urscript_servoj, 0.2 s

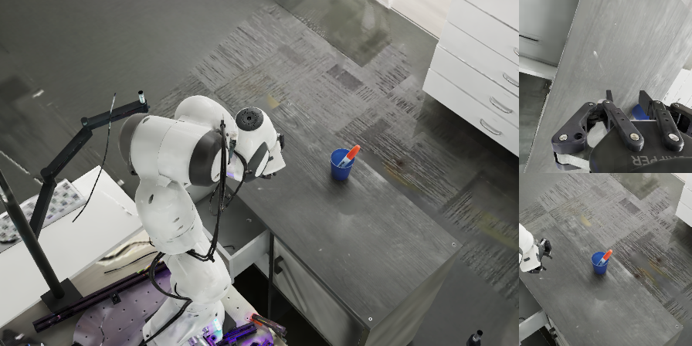R joints -9 -9 33 -162 3 175 89, 424 167 495, 33 8 -94, 86 38 34, 46. Camera -337 -623 2017, 38 43 -82, 75 -66 0
servoj([-0.1528, -0.1550, 0.5766, -2.8250, 0.0480, 3.0597, 1.5552])
rq_move(121)

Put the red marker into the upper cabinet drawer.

servoj([-0.1766, -0.0706, 0.5061, -2.6774, 0.2430, 3.0170, 1.8074])
rq_move(120)
